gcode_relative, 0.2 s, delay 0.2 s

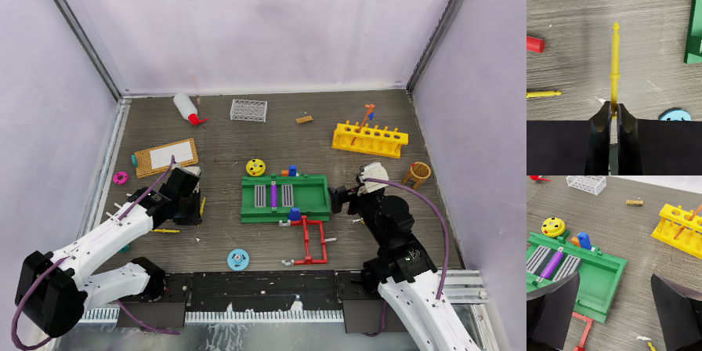R 225 -224 201, 93 34 -18, 34 -94 0, 79. L 185 189 85, 41 -14 -90, -8 -99 11, 6. Camera -171 -29 950, 50 2 -87, -1 -100 -3

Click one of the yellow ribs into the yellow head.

T1 G91 G1 X0.0 Y0.0 Z0.0 A0.0 B0.0 C0.0 S79.1
T2 G91 G1 X17.3 Y-10.1 Z8.7 A-3.0 B6.1 C4.3 S0.0
